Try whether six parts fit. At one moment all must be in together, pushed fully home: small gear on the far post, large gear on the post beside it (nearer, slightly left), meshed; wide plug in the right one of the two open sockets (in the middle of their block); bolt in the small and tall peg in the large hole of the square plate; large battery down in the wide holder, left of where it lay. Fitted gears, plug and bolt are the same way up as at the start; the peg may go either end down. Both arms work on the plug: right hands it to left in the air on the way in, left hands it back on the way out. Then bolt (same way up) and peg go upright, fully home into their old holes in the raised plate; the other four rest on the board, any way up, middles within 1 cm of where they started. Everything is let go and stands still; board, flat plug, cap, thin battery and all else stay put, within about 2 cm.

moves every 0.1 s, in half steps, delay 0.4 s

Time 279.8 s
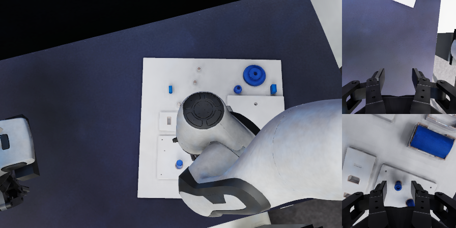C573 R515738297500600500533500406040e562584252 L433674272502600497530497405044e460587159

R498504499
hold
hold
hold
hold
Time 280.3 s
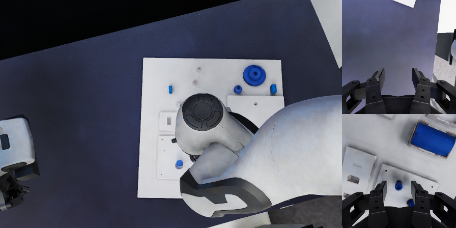C573 R514739297500600500532500405040e562584253 L433674272502600497530497405044e460587159

R500498500500500500460
R500498500500500500460
R500498500500500500461
R500498500500500500476
R500498500500500500489
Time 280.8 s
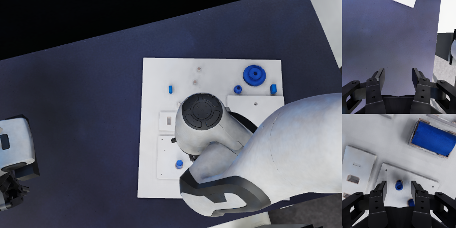C573 R514739297500600500532500405039e562584254 L433674272502600497530497405044e460587159

R500498500500500500488
R500498500500500500488
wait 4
R503488497
R505478495
R505462495
R505446495
R535440518
R564438538
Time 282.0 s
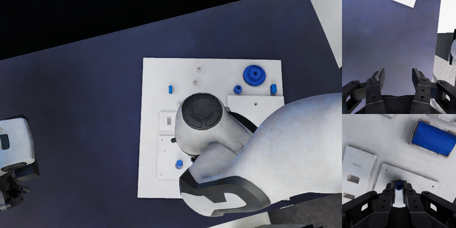C573 R514739297500600499531499405011e562584253 L433674272502600497530497405044e460587159

R603452563
R634466578
R649478584
R650486580
R643488576
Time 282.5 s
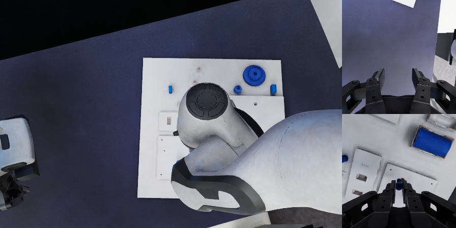C573 R516733300499600499532499405011e564582247 L433674272502600497530497405044e460587159

R632486578
R617490573
R604496568
R572520547497496497490
R543544526497494497490
